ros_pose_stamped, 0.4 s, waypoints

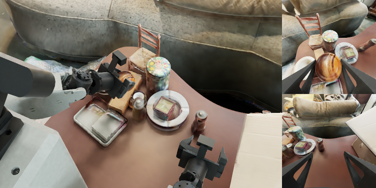R 448 -257 190, 93 -2 -37, -2 -100 2, 89. L 569 70 181, 72 -31 -61, -39 -92 1, 67. Camera 21 -259 1095, 48 24 -85, 42 -91 -2
right_pose: {position: {x: 0.4478, y: -0.2572, z: 0.1900}, orientation: {x: 0.827, y: -0.002, z: 0.562, w: 0.011}}
right_gripper: {position: 0.0893}
left_pose: {position: {x: 0.5691, y: 0.0698, z: 0.1806}, orientation: {x: 0.880, y: -0.178, z: 0.430, w: 0.091}}
left_gripper: {position: 0.0671}

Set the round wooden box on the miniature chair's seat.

right_pose: {position: {x: 0.4493, y: -0.2555, z: 0.1909}, orientation: {x: 0.827, y: -0.002, z: 0.562, w: 0.011}}
left_pose: {position: {x: 0.6903, y: 0.1077, z: 0.1357}, orientation: {x: 0.870, y: -0.222, z: 0.427, w: 0.109}}
left_gripper: {position: 0.0260}
